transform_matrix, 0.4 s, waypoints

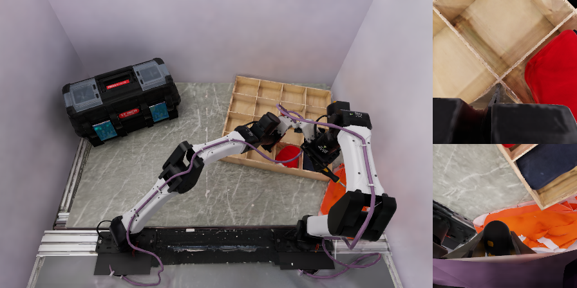R 213 -346 171, 11 12 -99, 66 -75 -1, 27. L 376 -241 50, 43 -65 -62, -83 -56 1, 0. Camera -178 11 956, 52 -2 -86, -1 -100 1
right matrix: 0.739 0.664 0.113 0.213 0.653 -0.748 0.119 -0.346 0.164 -0.015 -0.986 0.171; gripper: 0.027
left matrix: 0.353 -0.830 0.433 0.376 -0.513 -0.558 -0.652 -0.241 0.782 0.008 -0.623 0.050; gripper: 0.000

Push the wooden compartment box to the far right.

right matrix: 0.739 0.664 0.114 0.213 0.653 -0.748 0.120 -0.346 0.165 -0.014 -0.986 0.172; gripper: 0.000
left matrix: 0.361 -0.818 0.447 0.382 -0.514 -0.575 -0.636 -0.239 0.778 0.000 -0.628 0.036
